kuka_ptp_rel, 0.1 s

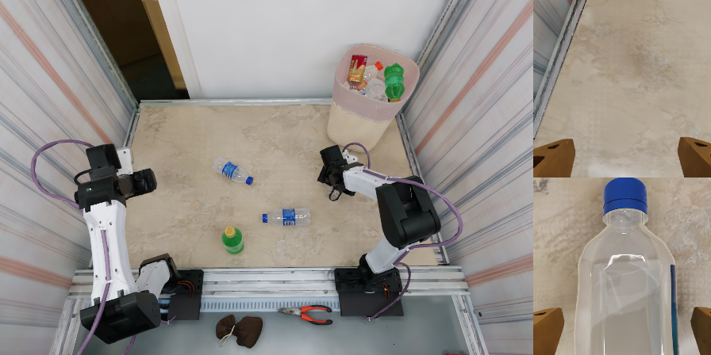R joints 19 95 48 -22 21 41, 340 -255 42, 44 -23 -87, -45 -89 1, 79. L joints 18 56 62 -63 1 -1, 231 377 238, 54 17 -83, 30 -95 0, 63. Camera -166 0 962, 49 0 -87, -1 -100 -1

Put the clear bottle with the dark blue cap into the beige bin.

R: PTP_REL {A1 0.07, A2 -0.02, A3 0.10, A4 -0.20, A5 0.08, A6 0.29}
R: GRIP(70.7)
L: GRIP(64.2)
